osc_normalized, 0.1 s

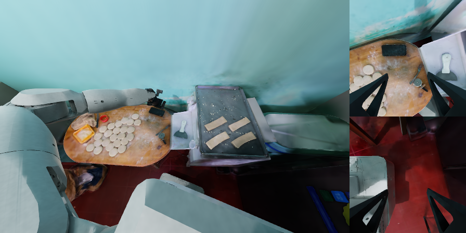R 43 -382 -237, 35 0 -94, 0 -100 0, 89. L 595 379 241, 34 -1 -94, -2 -100 0, 89. Base. Head 18 58. Camera 141 73 925, 50 18 -85, 33 -94 -1

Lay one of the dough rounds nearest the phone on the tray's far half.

[0.000, 0.000, 0.000, 0.000, 0.000, 0.000, -0.98, -0.006, 0.073, -0.031, -0.007, -0.006, 0.044, -1.00, 0.000, 0.000, 0.000, 0.000, 0.000]
